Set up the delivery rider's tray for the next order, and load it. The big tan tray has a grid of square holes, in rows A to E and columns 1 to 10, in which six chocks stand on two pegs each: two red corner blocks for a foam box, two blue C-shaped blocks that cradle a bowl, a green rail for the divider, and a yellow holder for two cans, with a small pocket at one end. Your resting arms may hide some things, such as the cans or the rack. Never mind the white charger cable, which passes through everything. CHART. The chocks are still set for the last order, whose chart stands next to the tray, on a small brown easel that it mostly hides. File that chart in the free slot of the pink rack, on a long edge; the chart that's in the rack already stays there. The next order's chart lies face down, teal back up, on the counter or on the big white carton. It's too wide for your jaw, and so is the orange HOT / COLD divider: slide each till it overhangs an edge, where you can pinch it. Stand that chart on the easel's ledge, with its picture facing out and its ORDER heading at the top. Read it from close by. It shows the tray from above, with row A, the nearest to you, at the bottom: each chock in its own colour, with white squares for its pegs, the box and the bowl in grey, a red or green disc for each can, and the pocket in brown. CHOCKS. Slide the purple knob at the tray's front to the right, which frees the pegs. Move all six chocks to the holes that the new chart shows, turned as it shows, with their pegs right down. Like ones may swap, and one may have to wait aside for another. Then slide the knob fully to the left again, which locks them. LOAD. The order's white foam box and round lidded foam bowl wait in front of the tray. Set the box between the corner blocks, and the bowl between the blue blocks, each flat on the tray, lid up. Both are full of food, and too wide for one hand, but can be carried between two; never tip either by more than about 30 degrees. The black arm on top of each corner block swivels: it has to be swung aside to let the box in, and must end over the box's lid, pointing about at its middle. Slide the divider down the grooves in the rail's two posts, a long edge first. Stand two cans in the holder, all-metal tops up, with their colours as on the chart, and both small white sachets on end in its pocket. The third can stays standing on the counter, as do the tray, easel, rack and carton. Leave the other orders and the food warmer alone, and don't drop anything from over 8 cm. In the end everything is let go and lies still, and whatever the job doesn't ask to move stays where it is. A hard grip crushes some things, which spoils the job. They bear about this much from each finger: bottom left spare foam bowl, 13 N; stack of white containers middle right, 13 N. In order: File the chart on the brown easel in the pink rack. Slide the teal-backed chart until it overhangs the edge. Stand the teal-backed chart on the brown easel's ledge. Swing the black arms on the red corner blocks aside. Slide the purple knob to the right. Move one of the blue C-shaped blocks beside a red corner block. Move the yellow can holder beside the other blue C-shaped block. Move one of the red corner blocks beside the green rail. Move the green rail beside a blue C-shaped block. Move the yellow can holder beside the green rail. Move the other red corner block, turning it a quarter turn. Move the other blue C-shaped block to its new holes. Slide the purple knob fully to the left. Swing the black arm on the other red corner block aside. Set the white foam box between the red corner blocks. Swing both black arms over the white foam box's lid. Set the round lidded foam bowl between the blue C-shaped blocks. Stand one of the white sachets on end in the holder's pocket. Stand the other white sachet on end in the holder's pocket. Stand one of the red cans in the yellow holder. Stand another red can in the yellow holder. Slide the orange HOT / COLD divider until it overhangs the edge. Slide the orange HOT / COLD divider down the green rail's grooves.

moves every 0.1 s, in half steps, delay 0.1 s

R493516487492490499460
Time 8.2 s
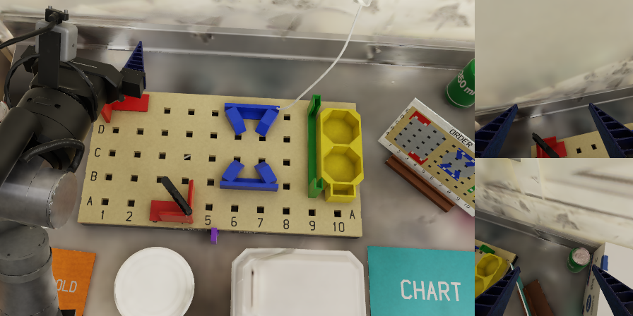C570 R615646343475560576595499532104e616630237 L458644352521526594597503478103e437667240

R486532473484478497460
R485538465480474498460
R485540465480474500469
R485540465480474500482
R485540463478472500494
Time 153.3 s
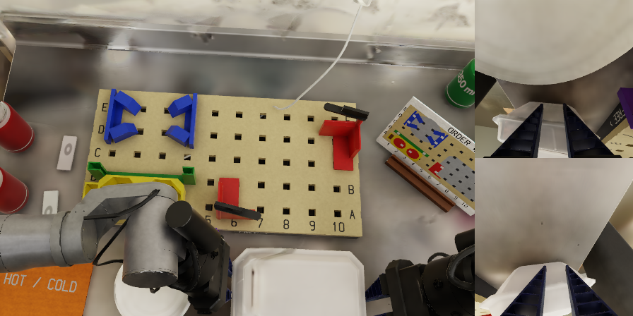C570 R564707254457589486504486401029e627605221 L508706265533593484507514599030e417639265

R488496495 L510496499
R488496497 L510496499
R488496497 L510496499
R488496497 L510496499
R488496497 L510496499
R488496497 L510496499
R488496497 L510496499
R488496497 L510496499
R488496497 L510496499
R488496497 L510496499
R488480497 L510478499
R488462497 L510462499
R492442497486498503500 L510444499488502495500
R492432495474498502500 L510440495476502496500
R492424503470498502500 L510434503470498496500
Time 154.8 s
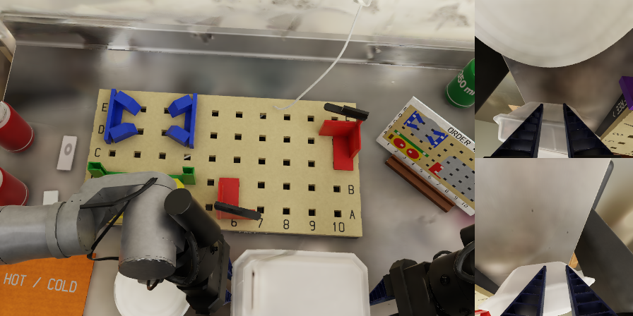C570 R563697252457587476504476403029e627601222 L507698263533591474508524597030e417636268

R492418501466498503500 L510430499466498497500
R495410506482500501500 L510418505480498496500
R495406508 L509406509
R494410521506500502500 L508404525508500497500
R493416535510500501500 L507410542514500497500e512460523
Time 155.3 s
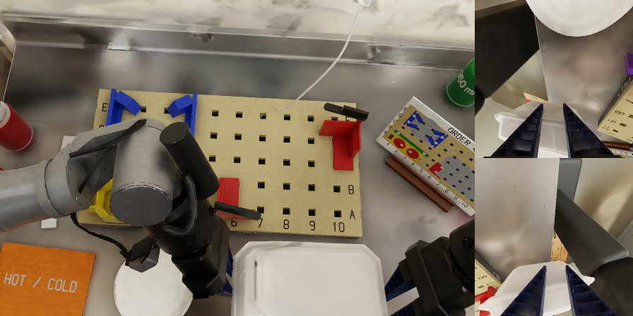C570 R563675254457583465504463407029e626597226 L507678265533586461507538592030e419629273

R492438549516500501500 L509430555517500493500e507470515
R493460557520498502500 L509448561519500490500
R492474549516500503500 L508464553515498493500
R490484555516500503500 L509472557515498491500
R489490565520500502500 L508478568519500488500
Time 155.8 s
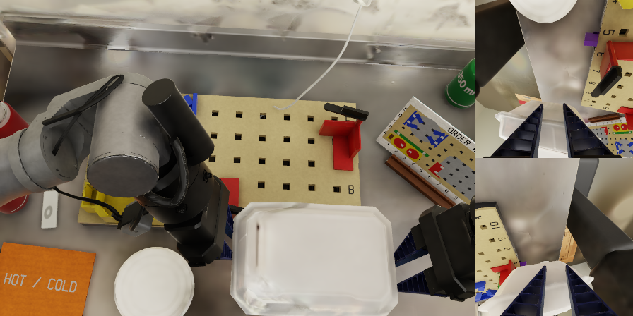C570 R563665267457587477504477403029e625594227 L507667278536590474509524597030e419622276

R488490555518500503500 L509480557517498491500
R488492555510500503500 L509484557509498489500
R487494565506500503500 L510488567505500488500
R487494559 L509490561503498490500
R489498559 L511492561501500490500
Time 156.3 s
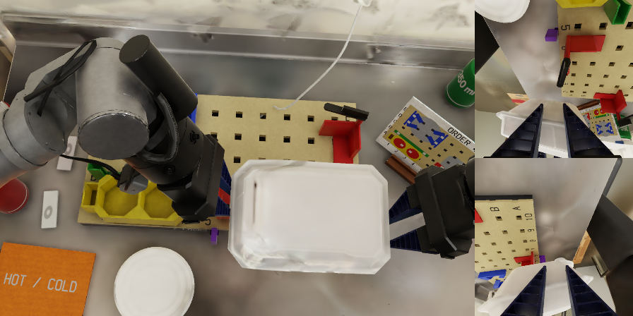C570 R562665283457589486504486401029e623600235 L506665294542589483511514598030e420621276

R487500565 L512494569501500488500
R487500559 L511494561499498490500
R487506559 L513502557499500490500
R487516563 L513510563499500488500
R484514555 L511510555497498490500
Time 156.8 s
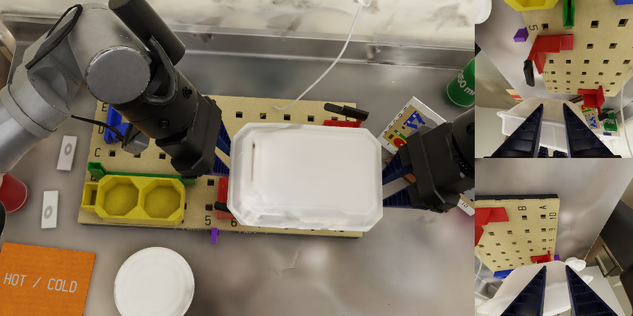C570 R562668299457589486503486401029e616607248 L506668311548586482513513598030e425621278

R485526543 L512522545499498492500
R485534535 L513530537499500492500
R484534529 L514532529500500494500
R486524525 L514522523
R485520513 L515516515
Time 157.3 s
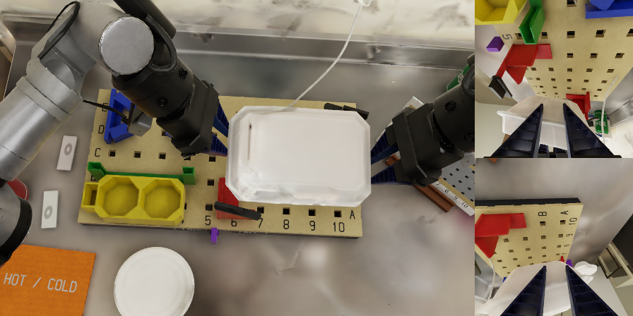C570 R561676308457589486503486401029e610613255 L506676320550585482513513598030e431623279

R485518507 L515514509
R486516503 L514512503
R486514501 L516510501
R486512501 L516508501
R486512501 L516506501
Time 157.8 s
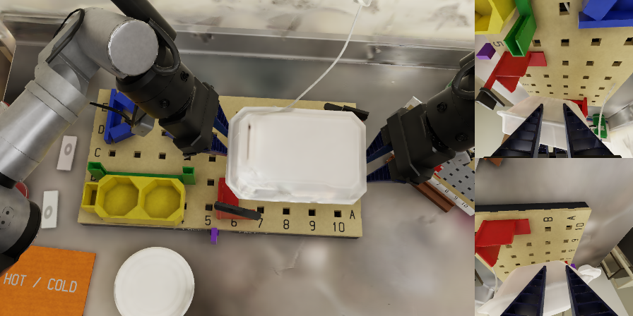C570 R561680309457589486503486401029e608615257 L506681321550585482513513598030e432625279

R484512501 L514506501
R484512501 L516506501
R486506499 L516502501
R486500499 L516496501
R486498499 L516492501
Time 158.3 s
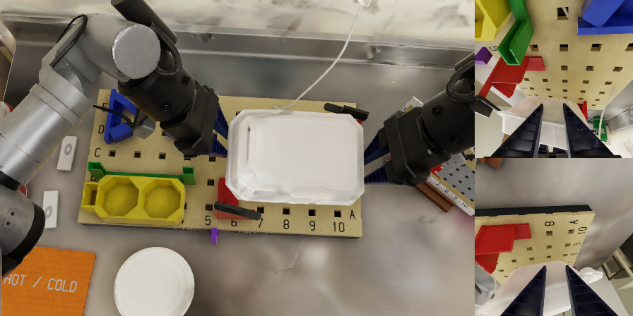C570 R561683309457589486503486401029e608616257 L506683321550585482513513598030e433626279

R486496499 L516492501
R486496499 L516492501
R486496499 L516492501
R486496499 L516490499
R486496499 L516490499
R486496499 L516490501
R486496499 L514492501
R486496499 L514492501
R486496499 L516490501
R486496499 L516490499
R484508497495500506500 L512502499492500497500
R482518495487500507500 L510512497486500499500
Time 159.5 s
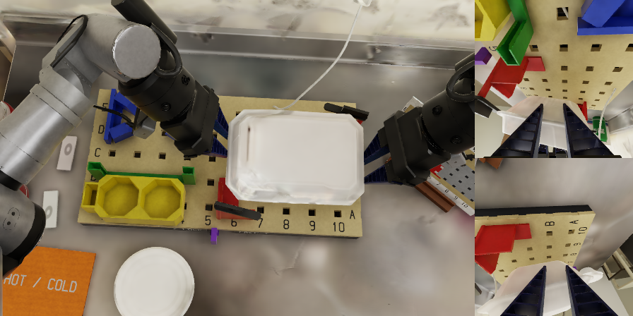C570 R561684309456589485503485401029e607617258 L506684321550584480513515598030e434626279

R482530497489500507500 L512526497490500499500
R484538501 L514532501
R486524499 L516518501
R486520499 L516516499
R486524501 L516520501
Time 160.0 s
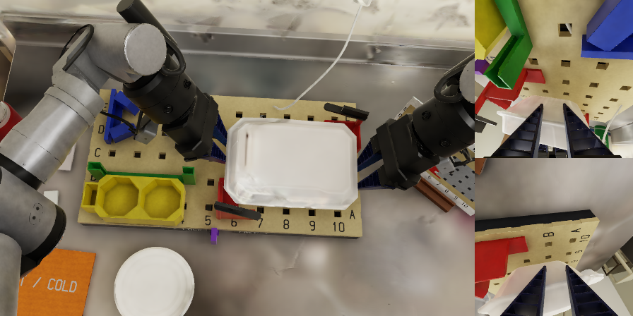C570 R561692309455587481503480402029e603621260 L506691321549584477513520597030e439627280

R484522499 L516518499
R484516499 L516512499
R484514499 L516512499
R484510499 L516508499
R490504499 L510500501
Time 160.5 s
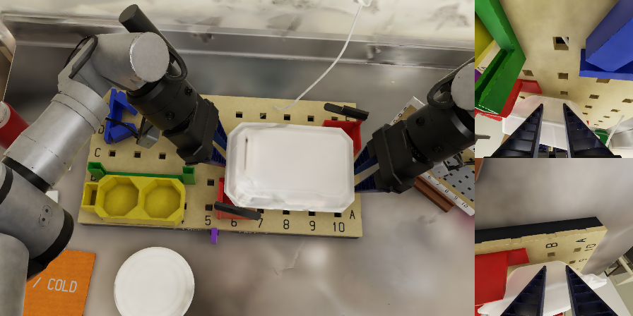C570 R560697309455587481502480402029e601623261 L506697321549584476513520597030e441629279

R494500500 L506496502
R500498498500500502500 L500496502500498498500
R506498498 L496496502
R508500499500502500500 L494496504
R508500497 L496498504
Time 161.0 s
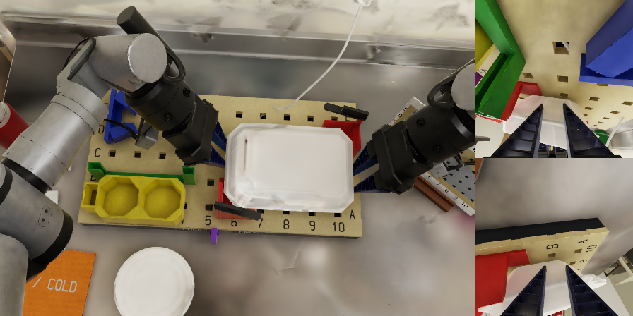C570 R561697309454587481503480402029e601623260 L505697321550583476513520597030e441629279

R504500498
hold
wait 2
R510476501 L491476507
R516452505 L481452512
R515432517502498498470 L481432508502502502470
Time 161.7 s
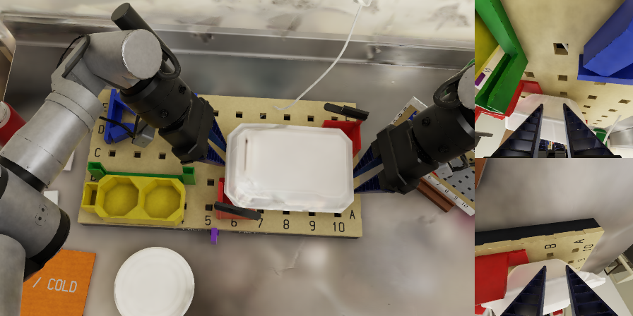C570 R563693309454587481502480402029e602620261 L502692322550583476512520597030e438627279

R512428519506498496470 L486426499504502504470
R504434544515498487484 L502434470513510513484
R495444561524494478500 L511446443520516522500
R484454570528492474500 L518462424522522526500
R488464569526494472500 L516470424522522528500
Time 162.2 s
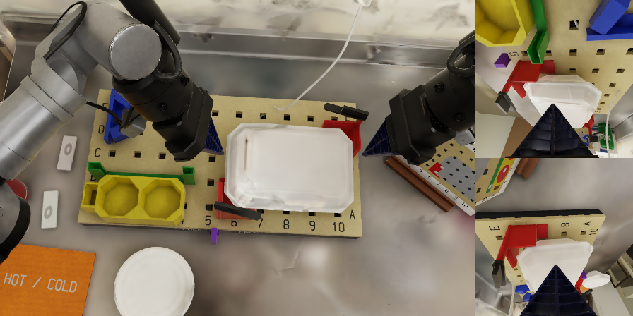C570 R564678321468595493502494400000e601611264 L502677314536592483517511598000e431621280

R484470570526494474500 L516472426522522528500
R484470570526492474500 L514472429520522528500
R485472567524492472500 L514476429518522529500
R483474568524492472500 L516476428518522529500
R487502557520494476500 L513504441514520525500e541456515
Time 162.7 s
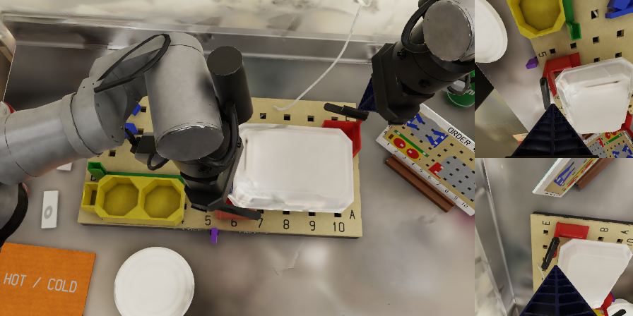C570 R561671339493599515509515402000e594606269 L506670295509600495532502595000e434614282

R490530545514496481500 L510532453512516519500e535464509
R496550520505498490500 L500550476507508511500
R497552506 L501554492502504504500
R504534498 L498534498
R500512498 L500512496
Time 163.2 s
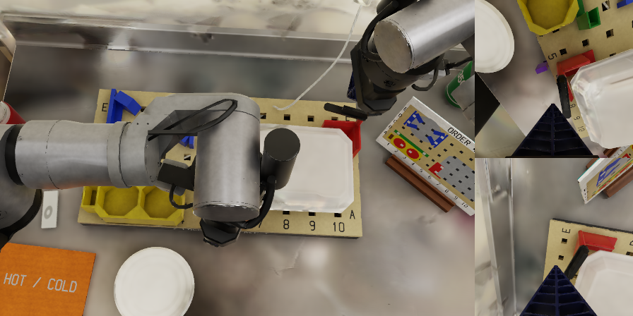C570 R560680345501598521512520403000e589608272 L507680289500600500538500592000e440611284

hold
hold
R495500486 L507502509
R492500475 L514502521
R492502473 L510500525
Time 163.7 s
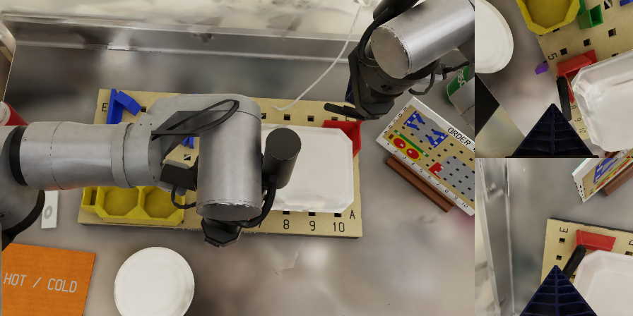C570 R559680343501598521511521403000e590608271 L508680291500600500539500592000e440611284

R492502477 L504500522e506480503
R492504479 L501500518e502478502
R499504484 L497500514
R501504486 L497502512
R505504484 L495500514
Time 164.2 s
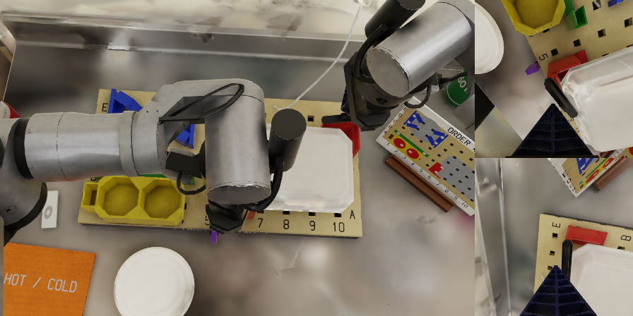C570 R557680339501598522512521403000e594608269 L509680294500600500539500592000e442609284

R505504482 L493500515
R504504480 L493500515
R503504484 L495500512
R503504492 L497500506e498486500
R504502496 Le498486500
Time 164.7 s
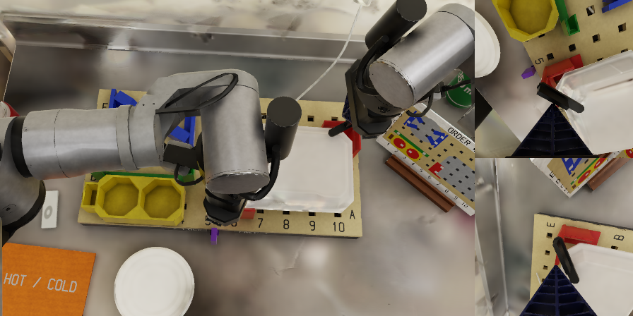C570 R557680337501598522512521403000e596608268 L508680297500600500539500592000e441609284

R504502496
R504502496
R504502496
R502502498
hold
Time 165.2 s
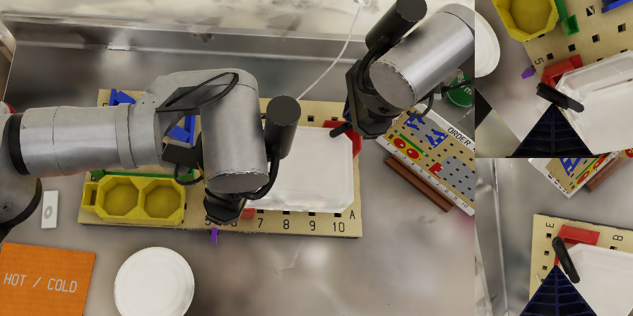C570 R557680336501598521512521403000e596607268 L508680297500600500539500592000e441607284

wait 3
R498476502 L502486498
R497448506 L504470496
R509434493506484500500 L505460494500500498540
R528436474512468499500 L507460493500500498540
R539446457512464499500 L506476496500502500540
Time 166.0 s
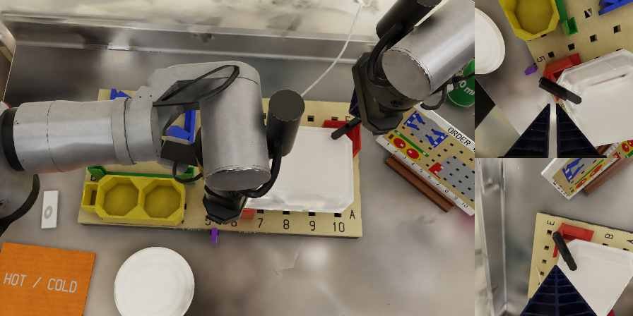C570 R561670333500597523523522405000e601603264 L508674296500600500538500593030e441604285

R534452451512462499500 L504492498500502500540
R536452451512462499500 L502500496498500500540e500484500
R534452453514462499500 L502500496498500498535e500482500
R533454457514466497500 L500498502500500500519
R531458459512470497500 L502500498500500500507
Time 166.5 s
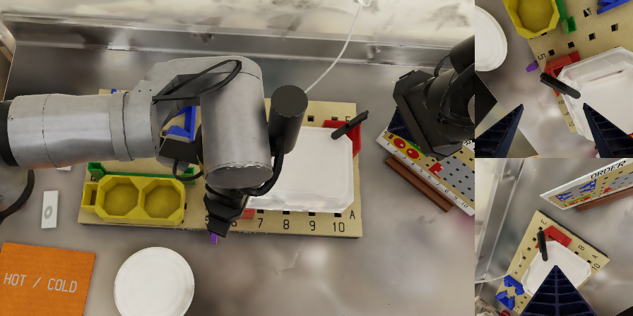C570 R571658320492595530554530421000e615596250 L508673296500600500538500592093e442601285

R516474479508484499500
R504490498
R494498502
R496496504
R496496504
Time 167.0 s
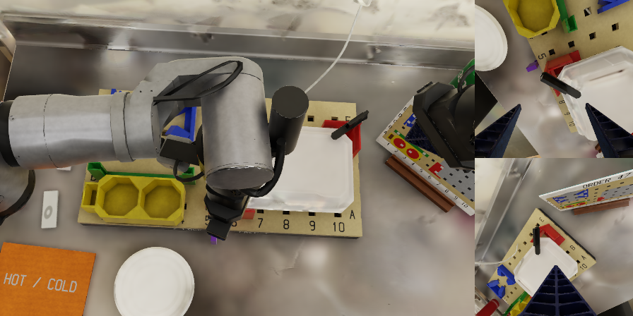C570 R573655316490594532559532426000e619593243 L508673296500600500538500592094e442601285

R496496504
R498496504
R498498502
hold
L500498498498500498500e496504500
L503496494495500492500e488514499
L509494487491500485500e476528498
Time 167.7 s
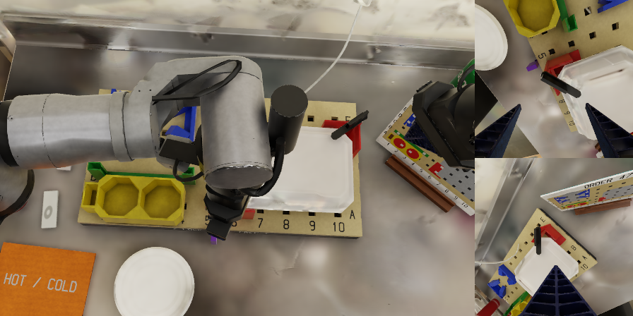C570 R573655317490594533559532426000e619593243 L509672295502600499538500592094e439603284

L509490483486498479500e463540493
L507486483482496473500e453552488
L501480488481492467500e442560481
L490474497485488465500e434564473
L477470508487486463500e429566464
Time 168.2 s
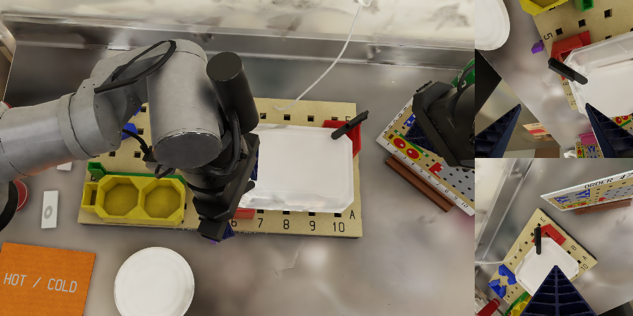C570 R573655317490594533559532426000e619593243 L510668292528595486534504594094e428615280

L463470517489484465500e428564454
L446474524493480468500e427560446
L430476528498478470500e427554436
L416480529500476476500e428548430
L410484527505476482500e436538429
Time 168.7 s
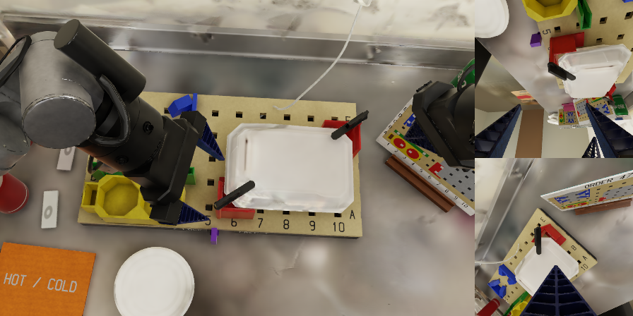C570 R573655317490594533559532426000e619593243 L495660299555583490518500598094e410628266

L407488522507476485500e442528428
L409492517507478491500e448520432
L417494513506482496500e459512441
L430496506506486498500e468506450
L446498502506490500500e477504460
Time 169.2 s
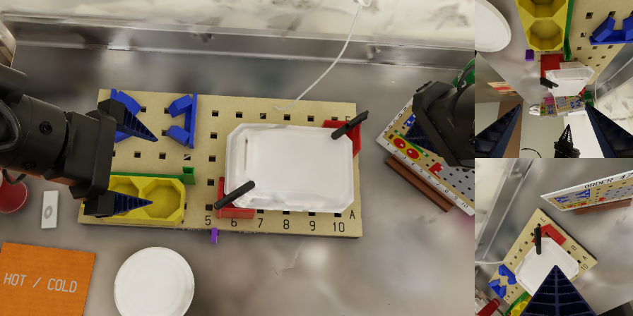C570 R573655317490594533559532426000e619593243 L473658303562579505500493600094e398634252

L468498501502494500500e486502477
L486500501e495500490
L494500500
hold
hold
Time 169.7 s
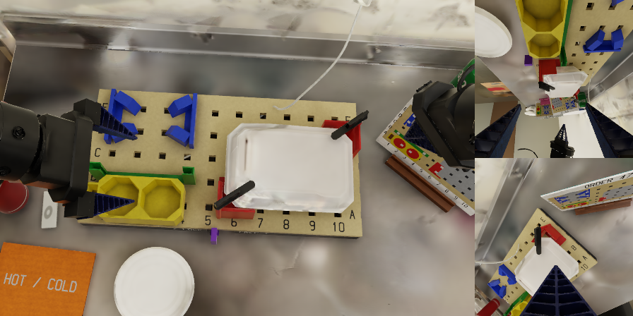C570 R573655317490594533559532426000e619594243 L469658303562578508498492600094e394634245

hold
R479510486500482498540 L490496481
R457522469502466496540 L485490459
R434536451502452494540 L481514435
R423546440501440492539 L476540424e466508406
R416550435503436494526 L475554416e471510392
R416548435505438494512 L473556418
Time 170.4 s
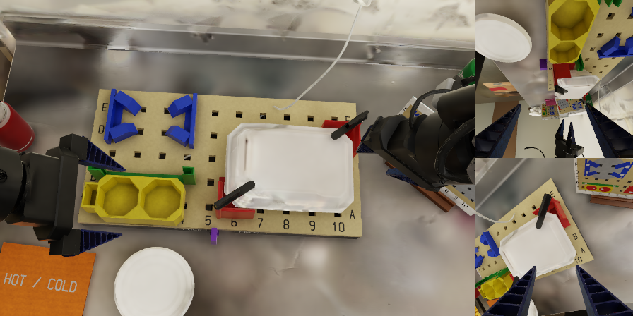C570 R556663306481593530587530462068e618597245 L464663287562578507498492600094e390636230

R416548435506438496500 L478560422
R416548435508436495500 L478564426
R418548434510438495500 L481574435
R414548433510438497500 L481580443
R416548433512438497500e473558532 L488588457
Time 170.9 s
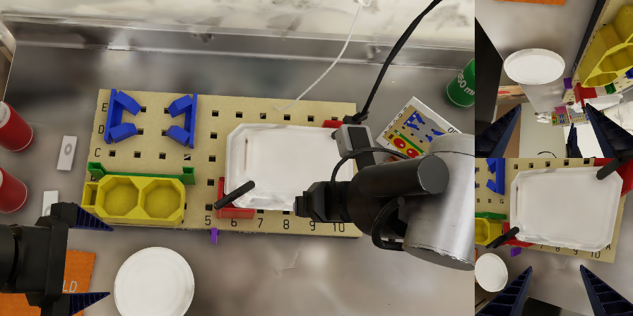C570 R534674291469592526595526519070e614605251 L458681270561579508498491600094e392642206

R418546432512438497500e467562533 L493594464500498500500
R418546430514438499500 L496580478
R418548432516438499500 L499564488
R418548428516440499500 L500534498
R420546430518440499500 L500512496
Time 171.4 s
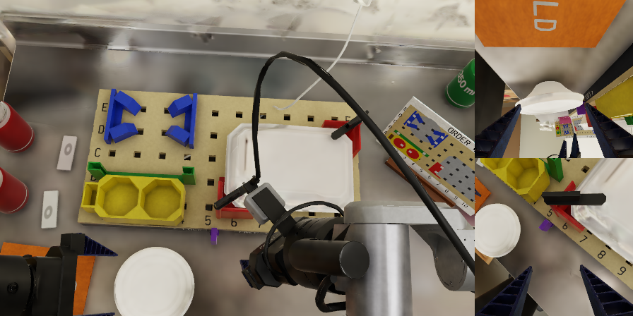C570 R512685275458588520568517571070e604619259 L457699265561578508498491600094e398646196

R420546432520440500500
R420546434520442500500
R433540441518452501500
R448534454514462501500e456546504
R476520474506480500500e480528498
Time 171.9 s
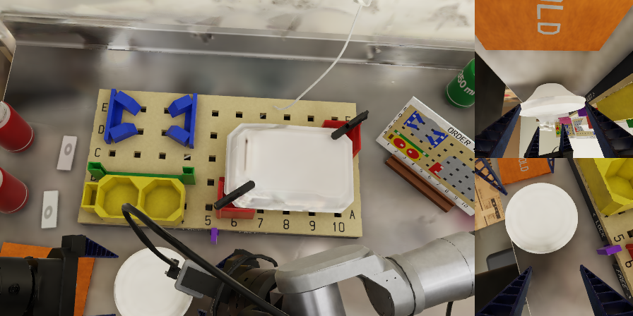C570 R493695261448585514527500596070e591630264 L457699265561578508498491600094e398646195

R497510490
R502504500
R502504500
R502504498
R502504498
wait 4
R490520503 L512518503
R484536503 L520534502
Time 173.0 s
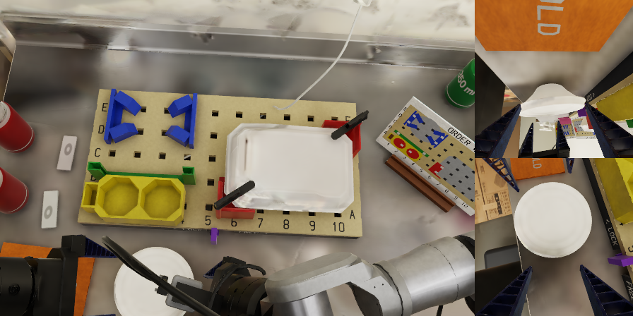C570 R492697260449585513525500597070e588634264 L458701265561579509497491600094e399647195

R488530501 L518524501
R490524501 L514520501
R488524503 L514520505
R490522501 L516518503
R492518501 L512514503
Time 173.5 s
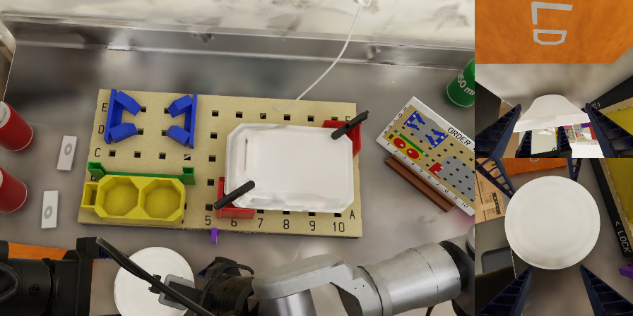C570 R489704261449585513525500597070e585638263 L462707265561579509497491600094e401650196

R492514501 L510512501
R490506499 L512506501498502498500
R486498499500498502500 L514500499
R486496499 L514496499
R488494501500500504500 L514496499
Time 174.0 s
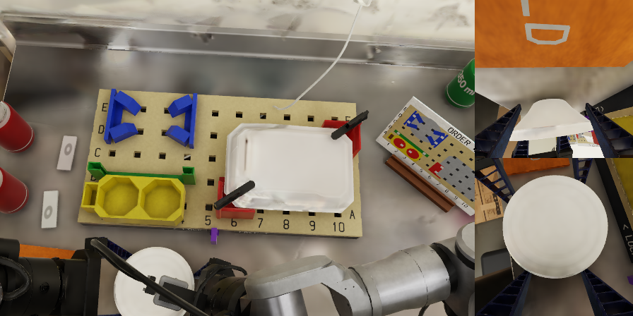C570 R487706260449585512525501597070e584640263 L464709265562578507498492600094e402651197

R490494501e500506496 L508496499
R492494501 L506496500
R492494501 L506496500
R494494500 L506496500
R494494500 L506496500
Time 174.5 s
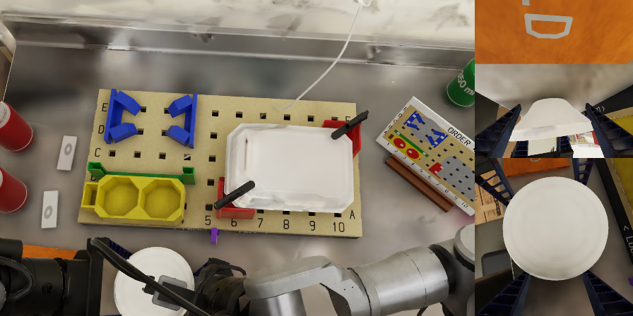C570 R486706260448585513525501597070e583640263 L465708266561579508498492600094e402651197

R494494500 L506496500
R494494500 L506496500
R494496500 L504498500
R494496500 L504498500
R494496500 L504498500
R494496500 L504498500
R494494500 L504498500
R494494500 L504498500
R494496500 L504498498
R494496500 L504498498
R494494500 L504498498
R492480499 L506482500
R490464499 L508466499502502498500
R490444503 L506446503503502492500
R490434505 L506436503501500488500
R488422525502496504500 L504428522499500488500
R487416541 L503422538499500488500
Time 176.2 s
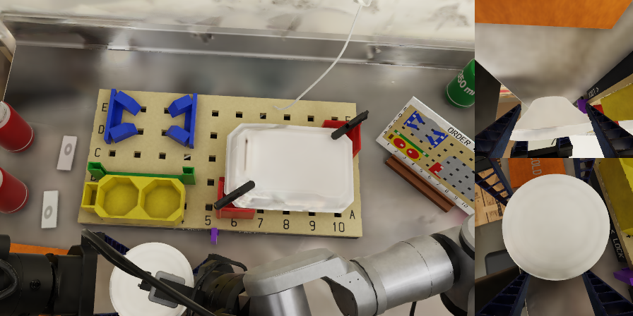C570 R486694261449585511525502597071e583635266 L465696267566575507497493600094e400650201

R487428559504498504500e500462520 L501436556503500494500
R485446565504498506500e503474510 L499454562
R486462553502500506500 L500466550502500500500
R487472557502498506500 L500476554500498502500
R485476565502496506500 L499482562500498502500
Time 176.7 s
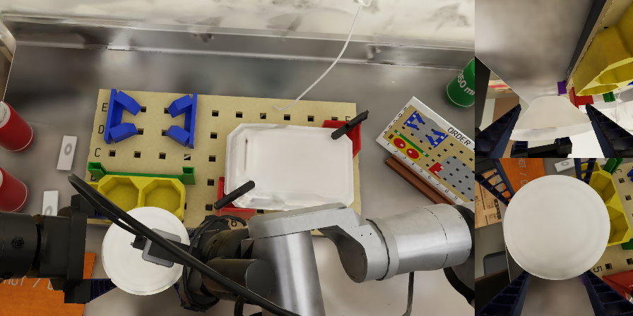C570 R485683275448585511523501597071e583627270 L464685281566574508496493600094e396648215

R487478559502500506500 L501484558502500502500
R485480557500500506500 L501490556500500504500
R485482565501498508500 L499492564500498504500
R485482561503498508500 L501490558500498504500
R485484559502498506500 L501492558
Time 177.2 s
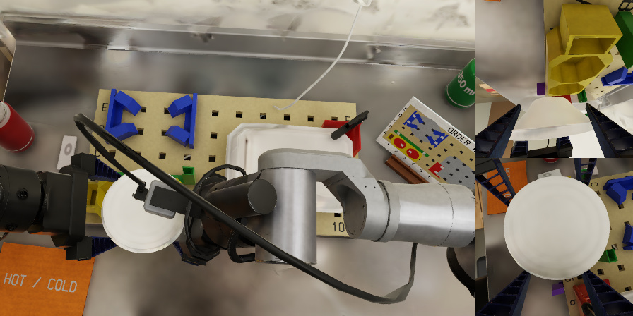C570 R484681292446583512522500598071e583624271 L463682296563577510495492600094e396646230

R481484566500498506500 L499492566500500504500
R481484558500498506500 L499492558
R483484558501498508500e480504506 L501490558500500504500
R481482564501498508500e474504506 L501492564500500504500
R482484556500500506500 L505490558502500502500
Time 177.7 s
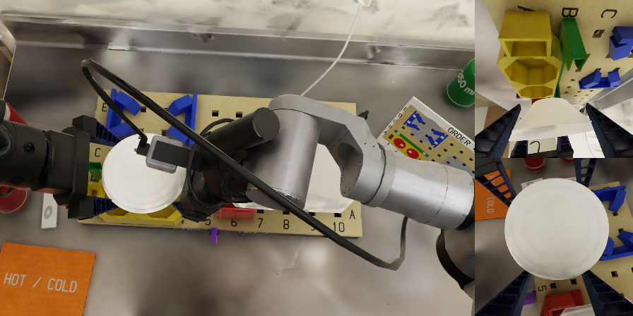C570 R483679308443582511520501598071e579622273 L461681312559580510495492599095e400643244

R482484556 L505492558500498502500
R481484562500496506500 L503492564500500504500
R480484554501498508500 L505490558
R480488556500500506500 L505494558500500502500
R479490562500498506500 L503500566498498504500e528466554
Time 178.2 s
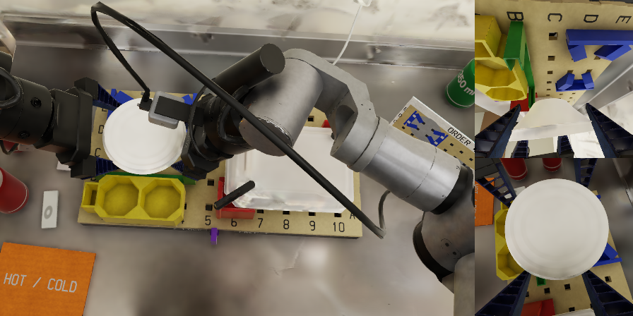C570 R482679323442581511519500598071e572622275 L460680327556582511494491599095e406637257

R480490554500498506500 L507498558e526468548
R478502546500498506500 L508508550500500500500
R479510542500498506500 L508516546
R479510538498498506500 L511516541500500500500
R478504530 L511512533
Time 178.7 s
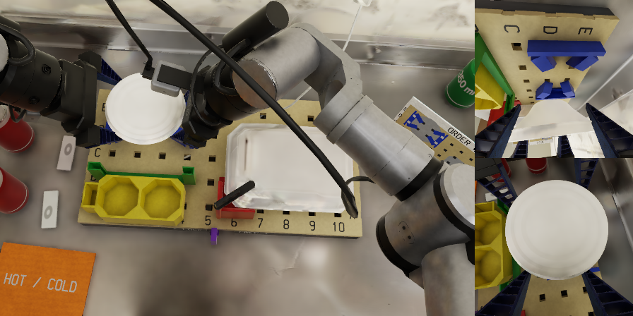C570 R481682337440580510517500598071e561621277 L459684340552584511493491599095e413632267

R481506514 L514514519
R480508502 L513516507
R480508500 L512514503
R480506498 L512512503
R482504497 L514510503
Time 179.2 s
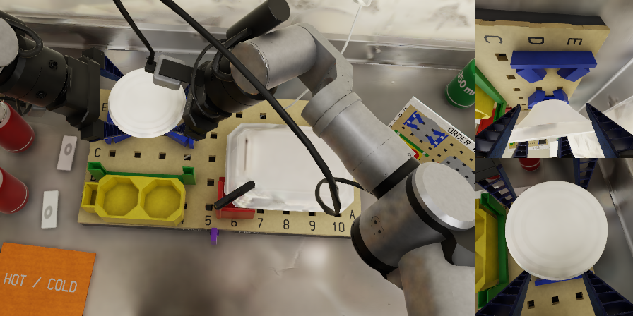C570 R481687340441580510518500598071e555621277 L459689343552585511492491599095e417631271

R480504498 L514510503
R480504498 L514510503
R480502496 L514506503
R480494496 L514500501
R479492494 L514496499
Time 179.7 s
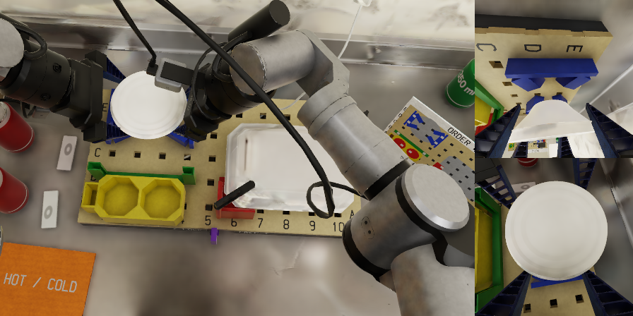C570 R481689340441580511518500598071e553622276 L459692344552585511492491599095e418631271

R479490494 L514496499
R479490494 L514496499
R479490494 L514496499
R479490494 L514496499
R479490494 L514496499
R479490494 L514496499
R479490494 L514496499
R479490494 L514496499
R479490494 L514496499
R479490494 L514496499
R479490494 L514496499
R479502494 L512506501
R479514494 L510518501502500498500
R479518494 L512522499
R481516491 L512520497
